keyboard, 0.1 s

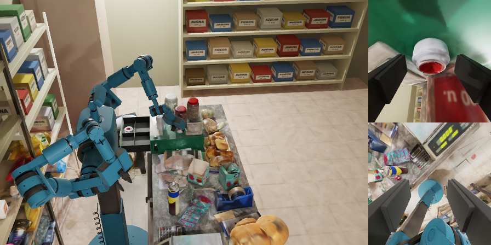R -255 1071 1039, 28 96 3, -60 20 -78, 43. L -33 1376 1859, 28 85 44, -85 0 53, 58. Camera 1530, 0 58 81, 100 0 0

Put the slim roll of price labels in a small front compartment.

R> x1 L> w1 x1
